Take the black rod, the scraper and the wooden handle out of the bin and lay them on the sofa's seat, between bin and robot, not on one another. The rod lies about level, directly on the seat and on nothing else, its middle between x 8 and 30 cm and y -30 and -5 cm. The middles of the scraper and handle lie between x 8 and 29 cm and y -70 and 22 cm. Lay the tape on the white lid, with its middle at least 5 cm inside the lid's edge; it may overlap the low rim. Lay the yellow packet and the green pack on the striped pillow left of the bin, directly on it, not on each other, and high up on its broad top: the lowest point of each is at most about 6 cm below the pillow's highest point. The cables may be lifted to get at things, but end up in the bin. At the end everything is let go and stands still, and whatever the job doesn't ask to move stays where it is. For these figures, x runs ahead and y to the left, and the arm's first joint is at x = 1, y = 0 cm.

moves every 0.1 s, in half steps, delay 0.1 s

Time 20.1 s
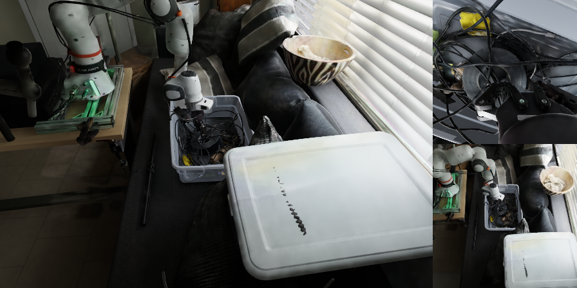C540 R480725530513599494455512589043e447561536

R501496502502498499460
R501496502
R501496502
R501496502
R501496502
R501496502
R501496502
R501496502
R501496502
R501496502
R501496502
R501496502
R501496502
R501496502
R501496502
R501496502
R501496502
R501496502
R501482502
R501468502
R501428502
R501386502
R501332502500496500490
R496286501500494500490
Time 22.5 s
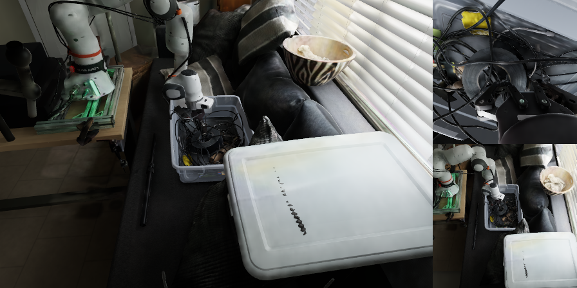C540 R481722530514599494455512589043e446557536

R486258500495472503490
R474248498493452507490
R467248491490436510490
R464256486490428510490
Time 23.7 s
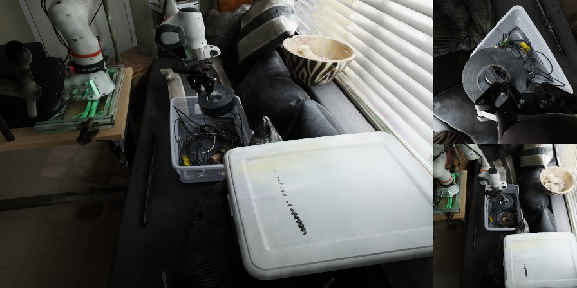C540 R488651501512599492415515551043e411500522

R547388362503498508490
R556390363503498508490
R558398359502500510490
R561406354502500510490
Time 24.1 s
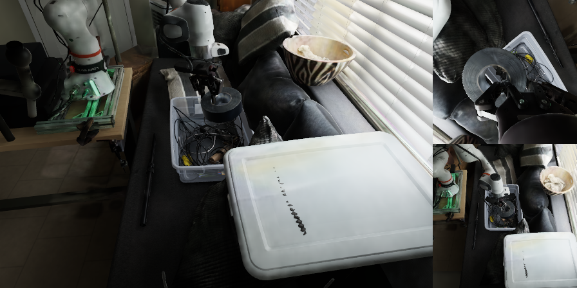C540 R493639476507599492414510551043e408498514

R565424349502500510490
R572440345501500509490
R578456343502500510490
R583466344504500509490
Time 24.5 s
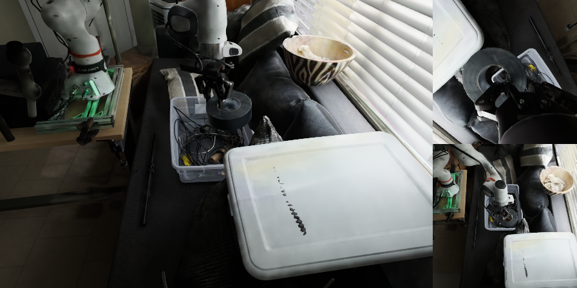C540 R499629451501600491414505551043e412502508

R587472346504500509490
R593476347506500508490
R592478362505500507490
R590482374506498505490
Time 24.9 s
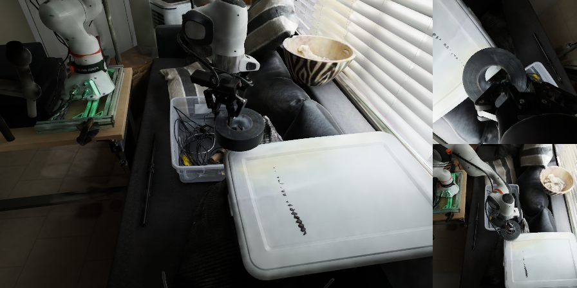C540 R506629425493599490414499552043e422515498

R585496401507498503490e555634425
R578508423507498503490
R572524449506498498490
R564532465505498497490
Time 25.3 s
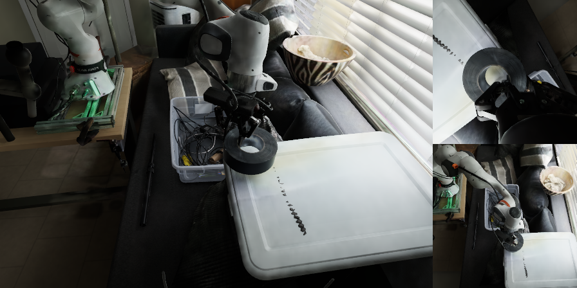C540 R512632408488599490415495552043e430531487

R556524483507498495490
R548512496507498495490
R542492505507498495490
R536492514508498494490
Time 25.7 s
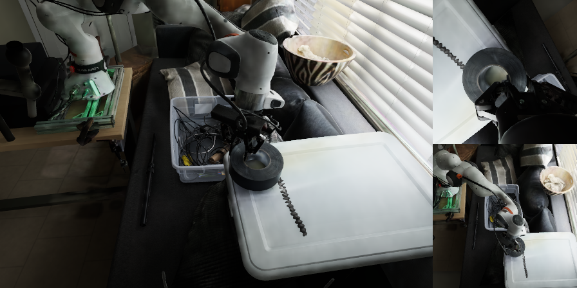C540 R516640400487599489415495552044e433547481

R531490520508498494490
R528490522508498494490
R526490526508498494490
R524488527508498494490
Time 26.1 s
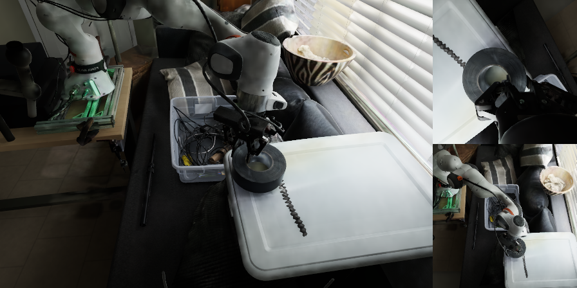C540 R517640399488599488415495552044e433550480

R524488527509498496490
R522488528509498496490
R521490527509498496523
R518490522507498495523
R509492513503500498523
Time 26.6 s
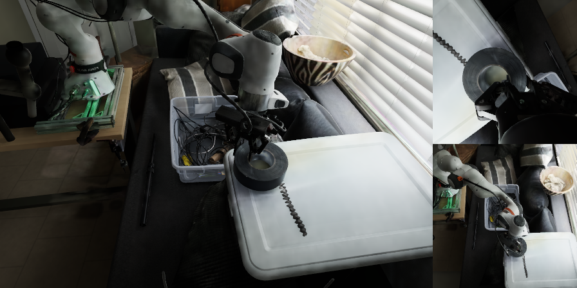C540 R520640401489599491414495551046e433551480

R502494506500500500517
R491500501
R490502500
R489504498
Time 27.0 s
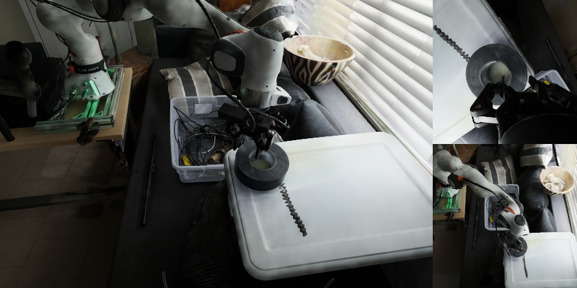C540 R522639402491599492414496551066e434551480

R489502498
R490502497
R492502499
R493502500
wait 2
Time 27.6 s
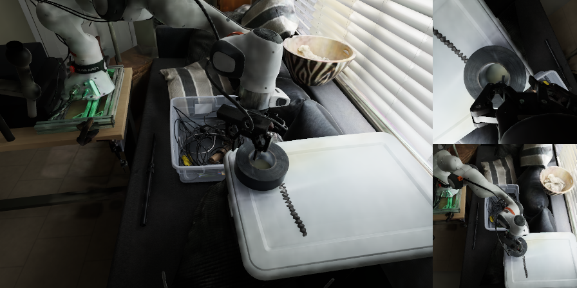C540 R520640402490599492414495551066e434551480

R501496502
R503494500
R503496498
hold
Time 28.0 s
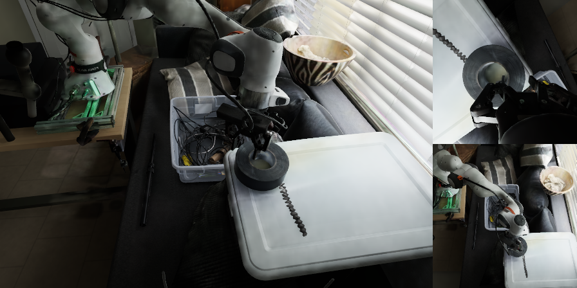C540 R520639403490599492414495551066e434550481

R500502497
R500504497
hold
hold
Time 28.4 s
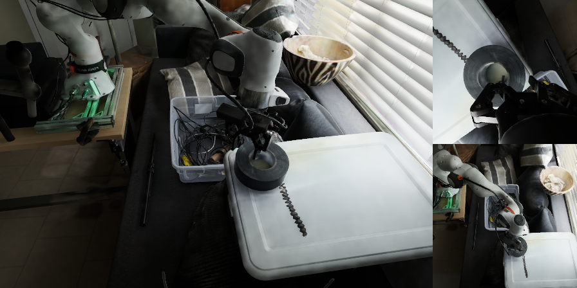C540 R520639402490599492414496551066e433550481

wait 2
R502486499
R502472499
R501434504
R497402510
R486414554501514502500
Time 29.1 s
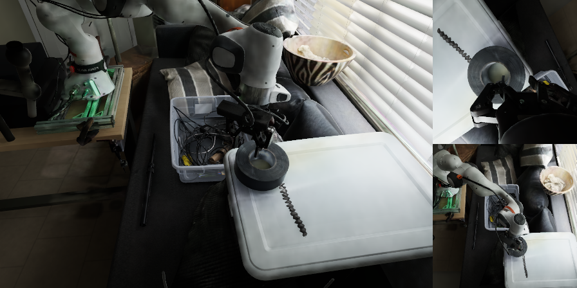C540 R521635402492599491414497551066e433547482

R480442565501518502500
R467472613503532500500
R460498645502546499495
R454512674500558497495
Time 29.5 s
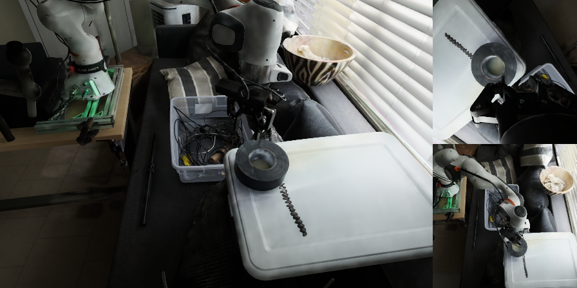C540 R521625411492599492420499560066e432536487

R450516689501564494494
R448518693501566492500
R451530688501568492500
R456544680503568490500
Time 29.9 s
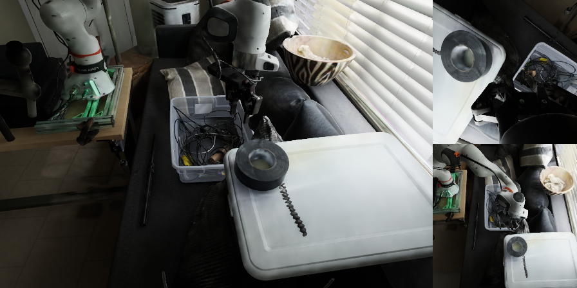C540 R517629437492599492442501582060e428520501

R468570664503568490495
R483590649502568489495
R495612628500568490493
R506626613501568492500e537536532
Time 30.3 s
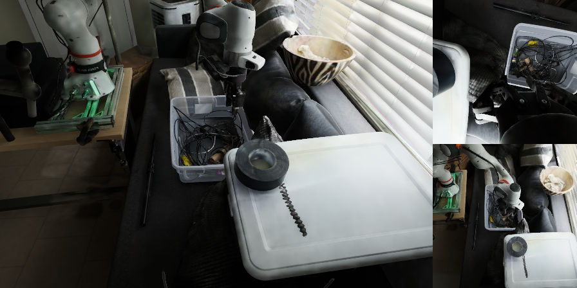C540 R513640463494600495473503596055e426514512

R517642593501568492495e554560525
R525656580501568492500
R527670559501568492500
R528678546503568493500
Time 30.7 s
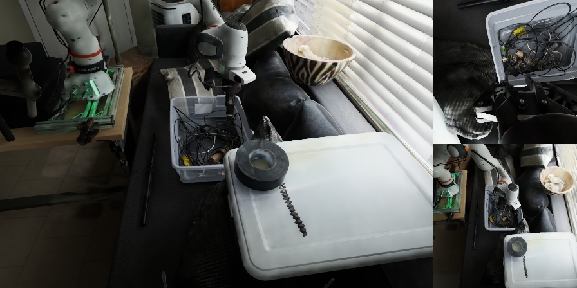C540 R512660478496600497508503600050e432520517

R530682528503568493500
R535682515503566493500
R538670502503560493500
R540660501503552493500
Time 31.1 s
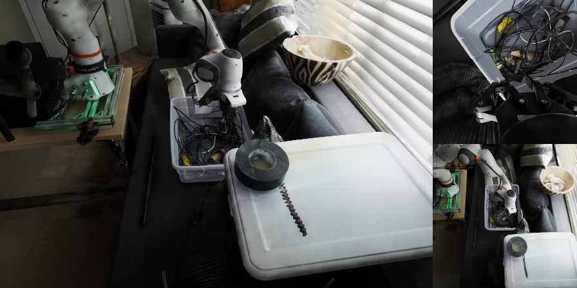C540 R510685483497600498541503591050e441535519

R540636501504538495500
R539618504505524494500
R539590504505514494500
R537570504505508494500
